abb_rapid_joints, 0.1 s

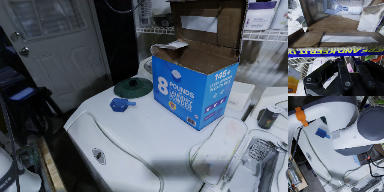R joints -17 17 2 -75 2 118 -6, 732 -195 418, 45 -8 -89, 16 99 0, 20. Camera 200 -471 436, 53 63 -56, 73 -68 -8
MoveAbsJ [-17.0,16.5,1.6,-74.5,2.3,118.2,-6.2], vmax, fine, tool0;
g_MoveTo 19.7;

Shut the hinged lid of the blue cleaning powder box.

MoveAbsJ [-17.4,7.8,1.2,-88.6,2.6,120.2,-7.1], vmax, fine, tool0;
g_MoveTo 20.3;
